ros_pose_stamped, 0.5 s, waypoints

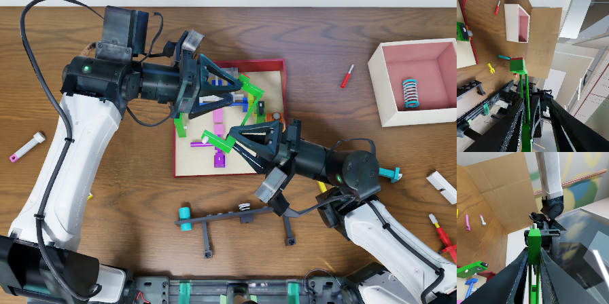R 244 13 332, 24 94 23, 22 -29 93, 16. L 317 21 341, 2 -95 -30, 16 -30 94, 37. Camera 24 27 900, 32 0 -95, 0 -100 0
right_pose: {position: {x: 0.2439, y: 0.0133, z: 0.3322}, orientation: {x: -0.165, y: -0.597, z: -0.785, w: 0.015}}
right_gripper: {position: 0.0158}
left_pose: {position: {x: 0.3174, y: 0.0211, z: 0.3415}, orientation: {x: 0.805, y: 0.070, z: -0.041, w: 0.588}}
left_gripper: {position: 0.0370}

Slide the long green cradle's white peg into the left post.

right_pose: {position: {x: 0.2488, y: 0.0162, z: 0.3430}, orientation: {x: -0.154, y: -0.594, z: -0.790, w: 0.002}}
right_gripper: {position: 0.0000}
left_pose: {position: {x: 0.3143, y: 0.0189, z: 0.3322}, orientation: {x: 0.806, y: 0.081, z: -0.056, w: 0.583}}
left_gripper: {position: 0.0381}
